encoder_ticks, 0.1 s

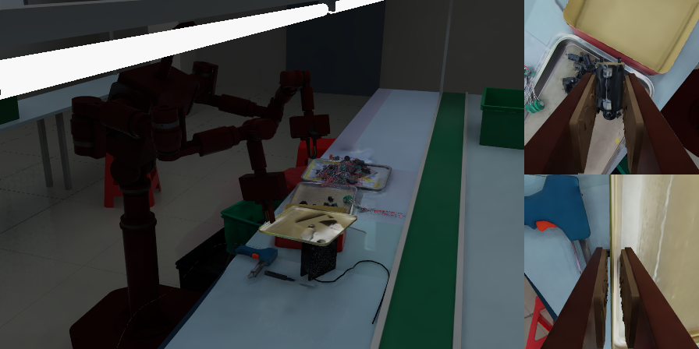R joints 18 73 8 -70 70 89 -25, 530 -244 163, 24 -6 -97, 95 -21 24, 6. L joints -13 86 -38 -70 -65 100 0, 546 186 244, 20 -28 -94, -82 -57 0, 14. Camera 1024 -1678 861, -32 88 -34, 94 34 0
2249,2881,2141,1246,2845,3061,1762,6,1900,3024,1612,1252,1313,3191,2045,14

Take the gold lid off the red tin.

2255,2735,2132,1185,2862,3059,1794,0,1900,3024,1612,1252,1313,3191,2045,0
